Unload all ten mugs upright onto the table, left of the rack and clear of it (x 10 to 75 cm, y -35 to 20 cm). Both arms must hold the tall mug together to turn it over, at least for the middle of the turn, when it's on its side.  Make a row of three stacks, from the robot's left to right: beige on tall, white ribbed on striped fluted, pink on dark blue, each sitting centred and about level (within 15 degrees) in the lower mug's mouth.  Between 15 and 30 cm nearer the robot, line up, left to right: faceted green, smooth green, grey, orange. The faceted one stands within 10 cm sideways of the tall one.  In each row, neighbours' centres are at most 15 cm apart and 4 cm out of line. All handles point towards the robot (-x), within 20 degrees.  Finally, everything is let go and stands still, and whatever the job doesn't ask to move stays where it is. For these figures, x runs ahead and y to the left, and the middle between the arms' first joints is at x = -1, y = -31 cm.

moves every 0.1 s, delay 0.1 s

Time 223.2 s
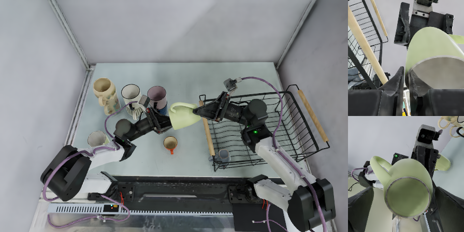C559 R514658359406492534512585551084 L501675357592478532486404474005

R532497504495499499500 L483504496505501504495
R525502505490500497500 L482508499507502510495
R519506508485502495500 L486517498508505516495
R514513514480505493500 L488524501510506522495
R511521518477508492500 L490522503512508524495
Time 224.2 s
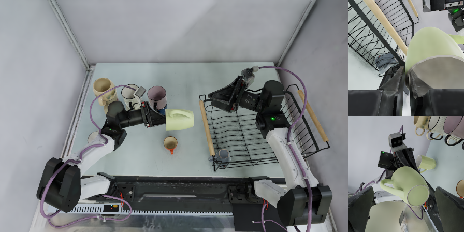C559 R528658370412512547527592527084 L493680360598505520514414451005

R502538507473511485500 L485531496511512522495
R504538503474510484500 L484532495510513522495
R505539500474510483500 L483532494509513521495
R506539496474509483500 L481531491508514521495
R508539493474509483500 L480529488508515520495
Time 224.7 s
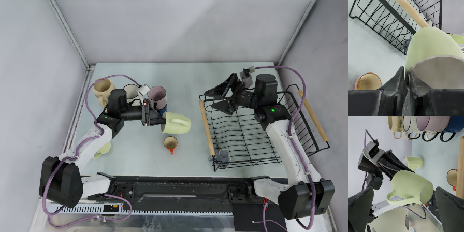C559 R529665374422535551542591501084 L489687363595527514529431434005

R510539490474508482500 L478528487508516520495
R512539487475508482500 L476527487508516521495
R514538485475507482500 L473526487508516521495
R516537483475507482500 L471525486508517522495
R518536481475506482500 L469523485507518522495
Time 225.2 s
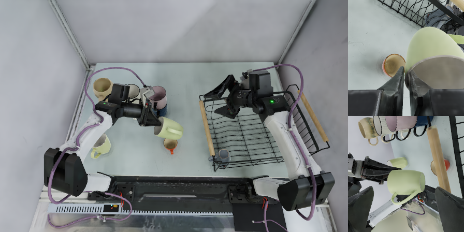C559 R532673374434558547555580477084 L483694363587549506533451419005

R520536478475506482500 L468521484506518522495
R522535475474505482500 L467520484505519521495
R524534473474505482500 L466518483504519521495
R526533471474504482500 L465516483503519521495
R528533469474504482500 L465515482502519521495
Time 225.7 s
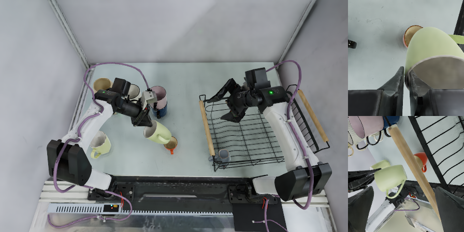C559 R537681371447576538563565458084 L475699364573568501527472408005

R530533467473504482500 L464513482501520521495
R531532466473503482500 L463513482501520521495
R531532464472503482500 L462512483500520521495
R531532462472503482500 L461511483500520521495
R526532459472502483500 L461510483499520521495
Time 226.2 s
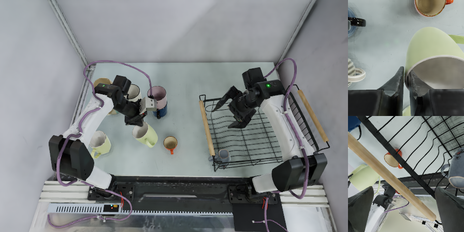C559 R545691363463591518571540442084 L463704365552586499509493401005

R523532458472502483500 L461510483499520521495
R518533457472501484500 L462510483498519520495
R514534456473501485500 L464510483496518519495
R511532457474501486500 L468509483495515517495
R509523463479501489500 L476507482493511512495
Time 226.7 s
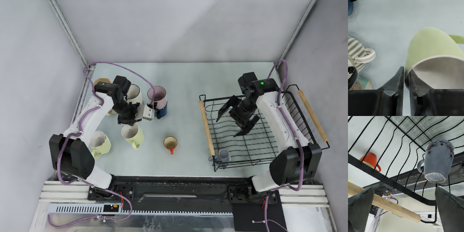C559 R550700356476597500574518435084 L453707366531595500489503401005

R509519466481502490500 L480509482493508510495
R509517467481502491500 L483511481492507508495
R508518466481501491500 L483513480491506508495
R507517467481501491500 L484515479491506507495
R508517467482501491500 L485517478490505507495
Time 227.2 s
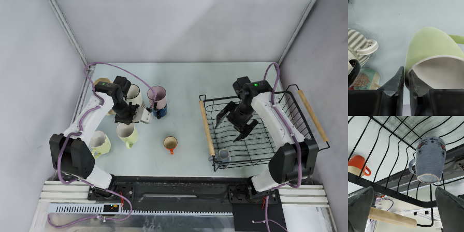C559 R550704352481598492574509434084 L449708368522598502480506402005

R509515467482501491500 L485518478490505507495
R509515467482501491500 L485517480491505506495
R509513469483501491500 L487516480491504506495
R509511470484501492500 L489514479491503505495
R510509472485501493500 L490511479490502504495
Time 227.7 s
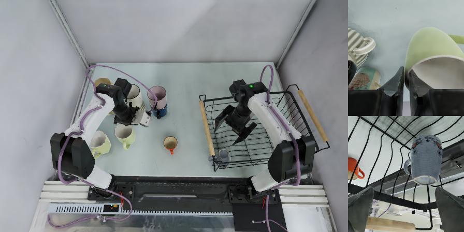C559 R550707350484598487575503434084 L447710367518598502476506403005

R510507473486501493500 L491510478490502503495
R510507473486501493500 L492509478490502503495
R510507473486501493500 L492509477490501503495
R509505475487501494500 L492508479490501502495
R506502481490501496500 L493505481491500502495
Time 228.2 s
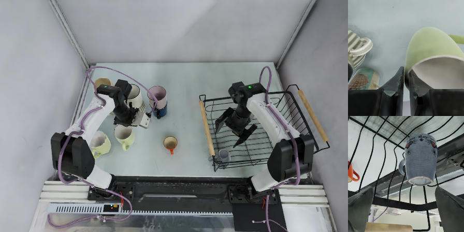C559 R551709347487597481574497433084 L446712366516599500474504403005

R504499487494500497500 L495502485493500501495
R502498492496500499500 L497501490495500501495
R501499495 L499501493497500500495
L500501497
hold
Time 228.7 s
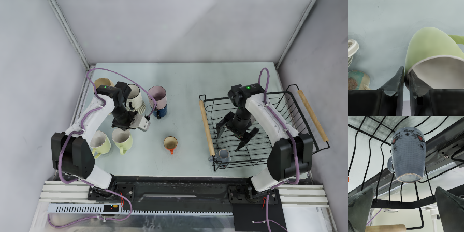C559 R552710342490596474574490433084 L444713362514599493474497404005

hold
hold
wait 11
R497502495501500500483 L500506501501500499495
R495505489501500500483 L500513501502500498495
R494506485501500500487 L500517501503500497495
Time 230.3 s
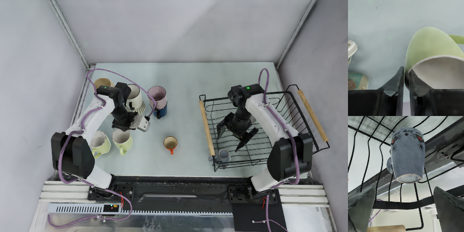C559 R552711341490596473574489434074 L444714362515599492474496403005

R492504486 L501517503505500496495
R493502491503501501500 L502512507507501496495
R495502494503502501500 L503510508507501497495
R497508497502502501500 L503506509506501498495
R498511499502502501500 L503505508505501498495
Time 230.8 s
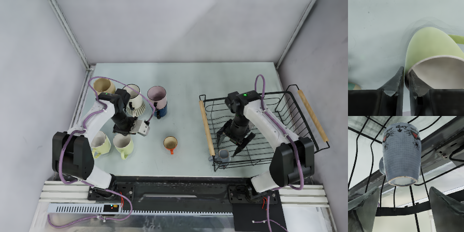C559 R551714336491596472575488435067 L443722360517598492475497403005

R498511501503501501500 L502502506504501498495
R498510503503501501500 L502502506504501499495
R498508504504501501500 L502502506504501499495
R499507503503501501500 L502502506504501499495
R499506503503501501500 L502502506503501499495
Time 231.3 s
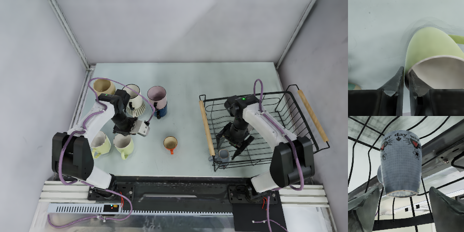C559 R551719336491596472575488435067 L443723360517598493475498403005

R499506502503501501500 L502502505503501499495
R499506502 L502503505
R500505502 L502502505
R499502503 L502502505
R499499503 L502502505
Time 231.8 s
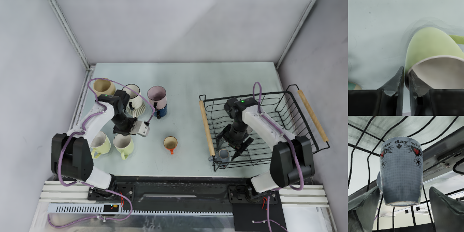C559 R551722336491596472575488435067 L443722360518598494475499403005

R499498502 L502502505
R499498501 L502503505
R500498501 L502502505
R500498501 L502502505
R500498501 L502502505
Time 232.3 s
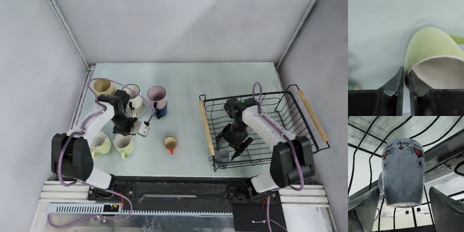C559 R551722336490596474575489434067 L443723360518598494475499403005

L502502505
L502502505
L502502505
R500500500500501500471 L502502504501501500527
R500500500500501500471 L501501503501501500527
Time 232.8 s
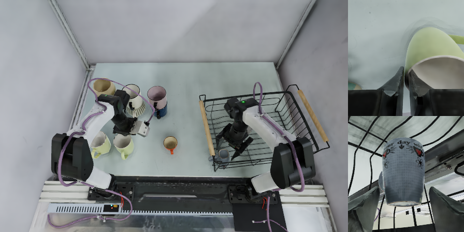C559 R551722336490596474575490434063 L443723360518598494475499403006

R500500500500501500479 L500500501500500500524
R500499499500500499484 L499498496
R500499499500500499484 L498485495
R500499499500500499484 L498471495
R510490501 L504458494495495499500
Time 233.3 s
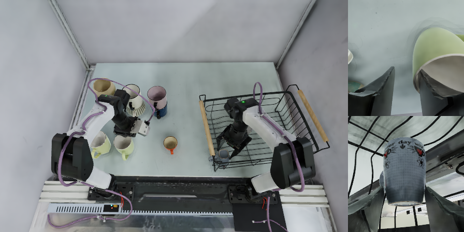C559 R551722336489596474574491434055 L444722362518598497475502403031

R518480502 L510449494493491498500
R529472503501499501490 L516457490489486496500
R536465505502498501490 L520469485484483495500
R534468506504496501490 L519482481482484496500
R524464511511492504490 L523483481481482495500
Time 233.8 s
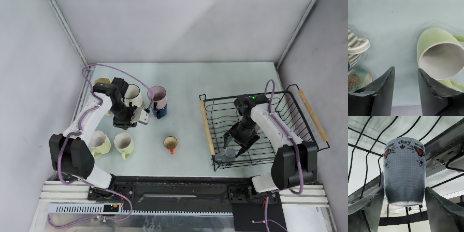C559 R557717337488596474571490431055 L447709365523597498484502401031

R515459513517490506490 L527480483481479494500
R506454511520488508490 L531477486481476493500
R501453511523488509490 L533476486480475493500
R495455511523488511490 L533476486479475493500
R491458512523488512490 L534476486479475492500
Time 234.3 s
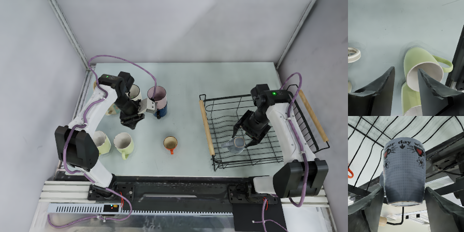C559 R563701344484599497576510435055 L457704364533593487508484402031

R489459514524489513490 L534475487479475492500
R487458515526488513490 L535474487478475492500
R486458517528488514490 L535472488478475492500
R484457521530488514490 L536472489478475492500
R480458523532487514490 L535470489477475492500
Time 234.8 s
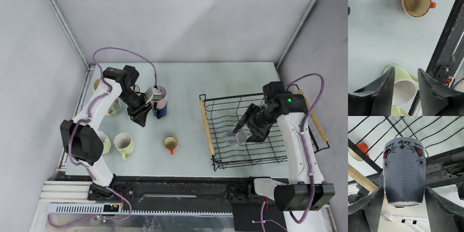C559 R560689345472594518578533447055 L468698364547586482532464412031

R477459524533486514490 L535469491477476492500
R473460524533485515490 L534467492476477492500
R470461524533485515490 L534467493476477493500
R467465522533484516490 L534465493475477493500
R465468522532483516490 L533464493475478493500
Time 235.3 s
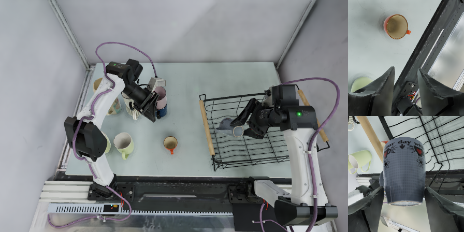C559 R554678349458581541577556468055 L478690366560577479549444433031

R463468521533482516490 L533463495475478492500
R462466521533481516490 L532462496475479492500
R462466520534481516490 L532462498475479492500
R463466519534481517490 L532461500475479492500
R464466517534481517490 L532460501475480492500
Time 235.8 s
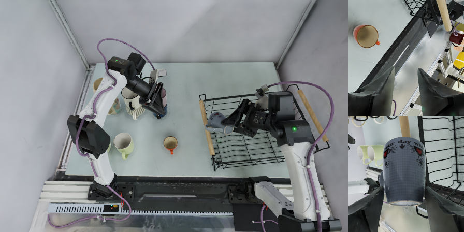C559 R543674351441562551571570496055 L488680366571567478558427464031

R464464516534481517490 L532459504476480492500
R465462513535481517490 L532457505476481491500
R465462511536481517490 L532457506476481491500
R468462508536481516490 L531458506477482492500
R471460506534483515490 L529461506479484493500
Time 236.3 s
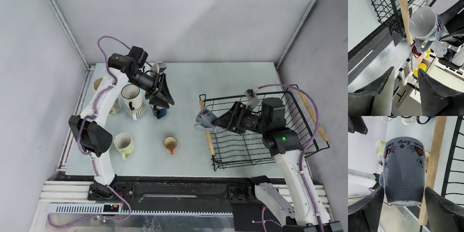C559 R533673353425540552558578524055 L496669369580556481557418498031

R475459505532484514490 L525465505482487493500
R482461504527488511490 L518475503487491495500
R485464502525489510490 L517480500490494496500
R487466501523490508490 L518482498493495496500
R487470499522491508490 L519483495494496496500
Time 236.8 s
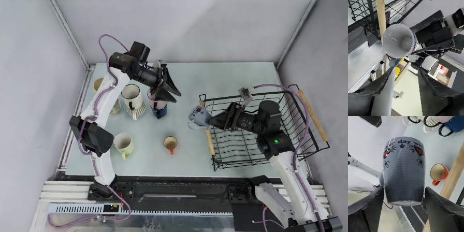C559 R527670354416524549547577542055 L502662371585550484552417520031

R488472499521491507490 L518484495495497496500
R489473499520492507490 L514485494496497497500
R490473499519493506490 L512484493496497497500
R490473499519493506490 L512484492497497497500
R491474499518493506490 L511484491498498497500
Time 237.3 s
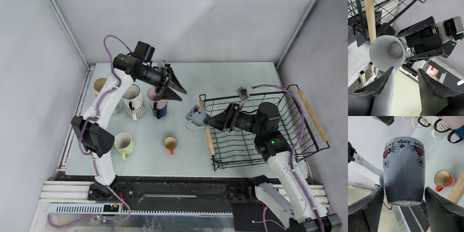C559 R524668353412515546541575553055 L507661371587547485550418529031

R493476500516494505490 L508483491500499497500
R494477500515496504490 L504483491
R495478501513496503490 L502485491
R496480501513497503490 L502485491
R496480501513497503490 L502486491
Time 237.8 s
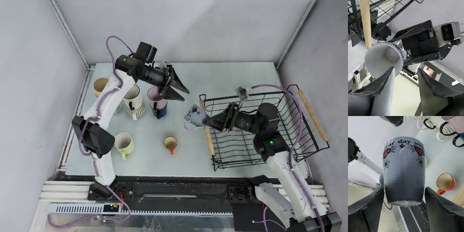C559 R523666353411512544537573557055 L509660371588546485548419532031

R497480501512498503490 L501487492
R497482501511498503490 L501491495
R498485501509499502490 L500495498
R499488502507500502490 L501498501
R500492501505500501490
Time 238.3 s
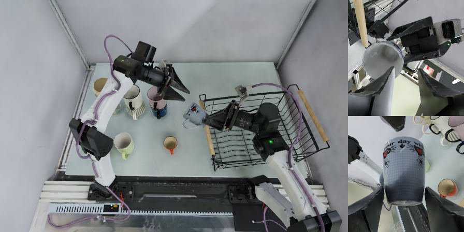C559 R522663353409507542534569563055 L509657369588545485547417531031

R501495501
R501497501
hold
hold
L501502501
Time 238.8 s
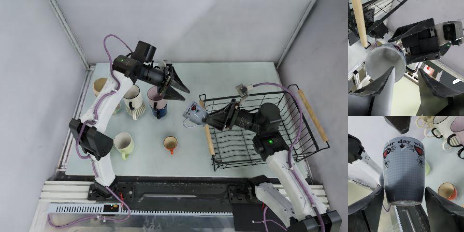C559 R522661352409505541533567566055 L509656369588544485547417530031

L501503501
L500503501
L500503501
L500503502
L500503502
L500503501
L500502501
L500502501
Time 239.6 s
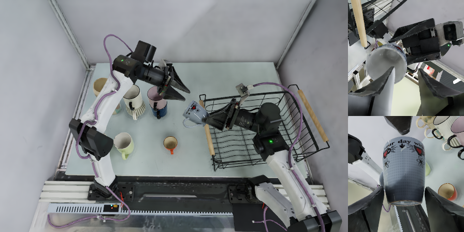C559 R522660353409504541533567566055 L510656369588544485547417530031

R500502500 L500502501
L500502501
L500502501
L500502501
L507505496498502501500
L512507491498504502500
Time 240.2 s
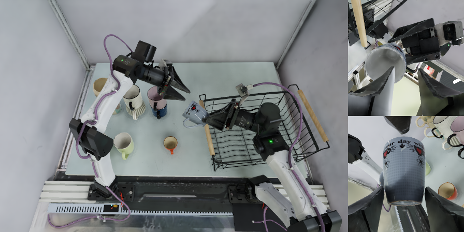C559 R522661352409505541533568566055 L510656369588544485547417530031

L513506489498504502500
L513505488499504501500
L510502490
L509501491500501501500
L508502492
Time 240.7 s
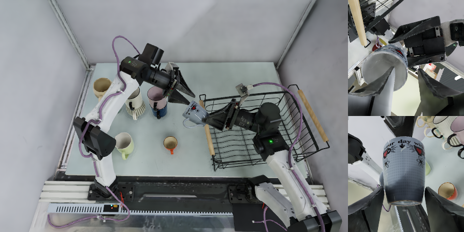C559 R522661352409505541533568566055 L514658365587545480549418530031

L507503492
L506504494
L505504494
L505501493
L502498494
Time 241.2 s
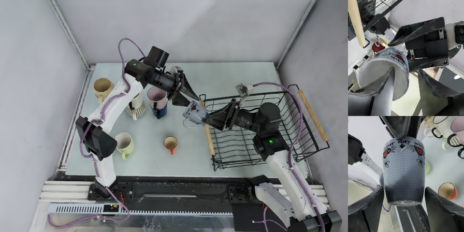C559 R522661352409505541533568566055 L518661363586545478550419531031

L500495494503499500500
L497493495504499499500
L496493495504499500500
L496493495503499500500
L496493495503499500500
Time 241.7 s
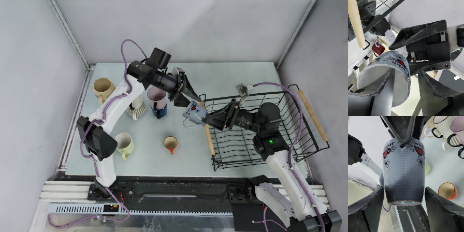C559 R522661353409505541533568566055 L519662363586546478551420531031

L497493495
L498495495
L499499498
L500503500
L501505502
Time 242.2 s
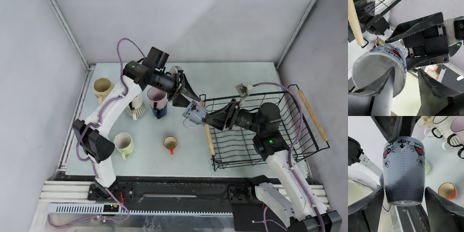C559 R522661353409505541533568566055 L518658361587546480550418528031

L501504502
L501503502
L501503502
L501503501
L501503502
L501503501
L501503501
L501503501
L501502501
L501502501
L500502501
hold
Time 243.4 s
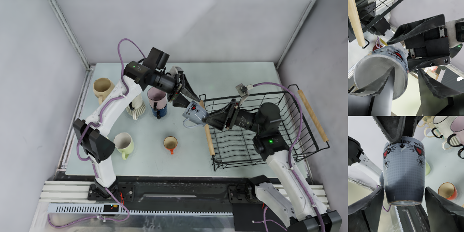C559 R522661353409505541533568566055 L518660361586546480550419529031

hold
hold
L500499500500500500468
L500499500500500500468
L500499500500500500480
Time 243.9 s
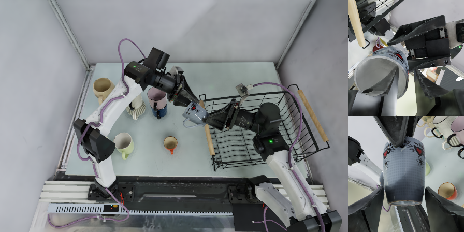C559 R522661352409505541533567566055 L518660362586546480550419529013

L499500500501500500494
L499500500501500500494
L499500500501500500494
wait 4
R500500500499500500530
R500500500500500500530
R500500500500500500526
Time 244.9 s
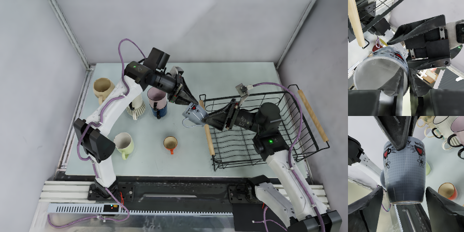C559 R522661352409505541533567566058 L518660362586546480550419529006

L500494498499501498495
R502503498 L501493497498501498495
R505504495 L501493497498501498495
R507504493 L493493502499500500495
R509507493 L484494508500499501495
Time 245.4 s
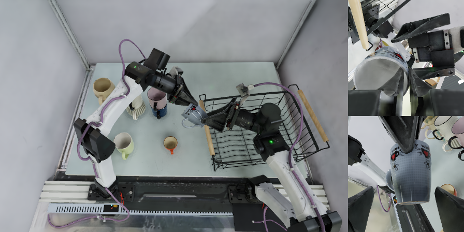C559 R522659352409503541533566568083 L518662362585548481552420529005

R509511493496499499500 L478502508502496507495
R509515493494499499500 L474511508505493512495
R509519493492499499500 L473521505507491518495
R509521493492499499500 L472525501509489522495
R508521493491499499500 L469526498510488524495
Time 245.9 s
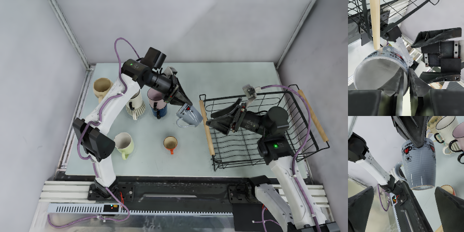C559 R525657349409500542533563571083 L513665364581556484558424530005

R508520493491500499500 L468526495511488525495
R509519494491500499500 L468526496512488525495
R510521496490501499500 L469528496511489526495
R511521499490503499500 L469530497511489526495
R511520500491503500500 L467531499511488527495
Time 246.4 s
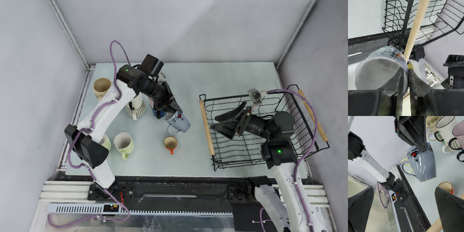C559 R528657346409500542533561572083 L502675364564577500573439531005

R511518502492504500500 L465531500512488527495
R511517505492505500500 L464529501512487527495
R510515507492505500500 L463528502512487526495
R509515507492505500500 L462529503513486527495
R509514508492505501500 L461529504513486527495
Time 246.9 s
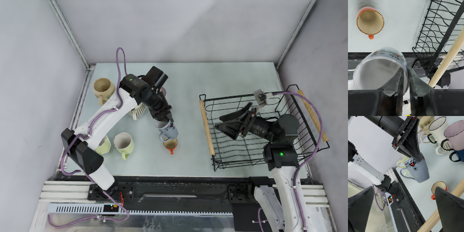C559 R533657347412500547538561570083 L491688361535593514586462533005

R509513509493506501500 L461529505514486527495
R510512509493506501500 L460528506515486527495
R509512510493506501500 L459528507516486527495
R510511510494506501500 L460528509517487526495
R508511510494506501500 L463525511518488524495
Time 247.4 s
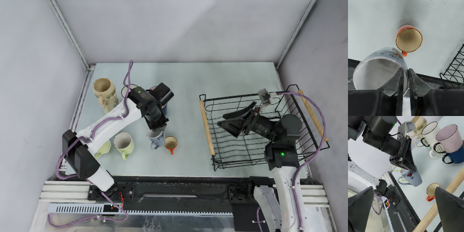C559 R536658349415500553542561568083 L480701358504597524591486540005

R507510509494505501500 L469518513517490520495
R506510508494505501500 L475514514515492516495
R506510508494505501500 L480510514514493513495
R506510508494505501500 L482511512513494512495
R506510508494505501500 L483510510511495511495
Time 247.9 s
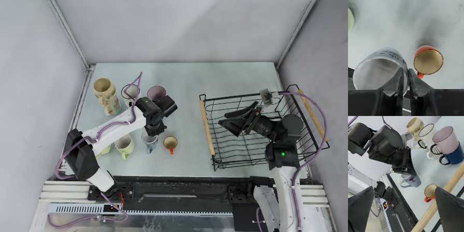C559 R537658350416500555543561567083 L473710359486594532589498546005

R506510508494505501500 L484509510510496510495
R505509508494504501500 L484507510509497510495
R505509508494504501500 L485506510509497510495
R505509508494504501500 L485506509509497510495
R505509508494504501500 L485507509509497511495
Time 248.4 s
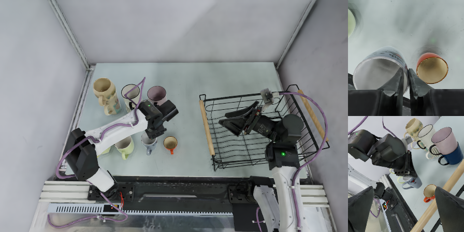C559 R538658350417500555544561566083 L472714359482592534587499549005

R505509508494504501500 L485506508508498511495
R504509507495504501500 L485503509507498510495
R503508505495503501500 L486502509507499510495
R501506502496502501500 L486501508506499509495
R501506501497501501500 L485501508506499510495
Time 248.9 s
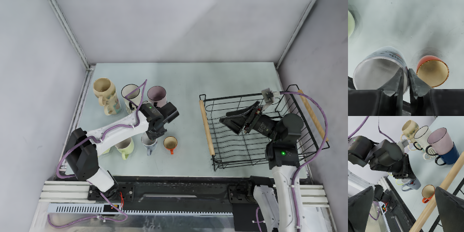C559 R539659352419501558546563563083 L472715359481591536587499549005

R500504500 L485501507506499510495
R500503499 L486501507505499509495
L489500506505499507495
L492498505504499505495
L494497504503499504495
